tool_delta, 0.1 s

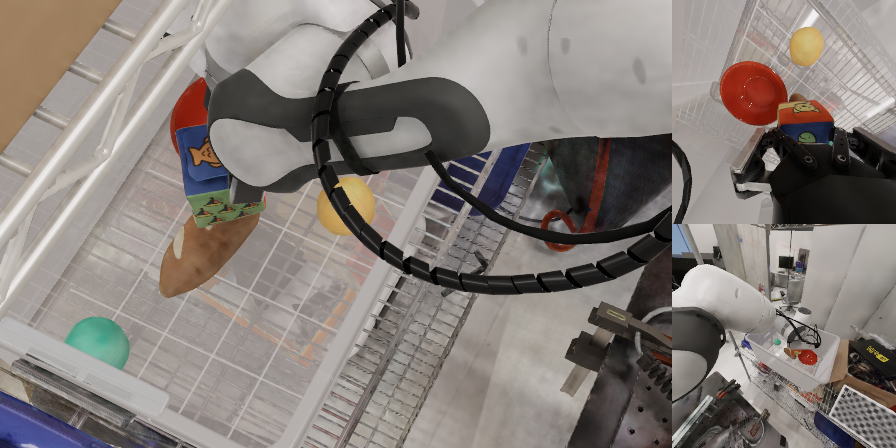R -106 971 591, -17 99 0, 17 3 -99, 70. Camera 1108, 0 88 48, 100 0 0

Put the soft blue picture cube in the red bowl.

R513458496499499521460
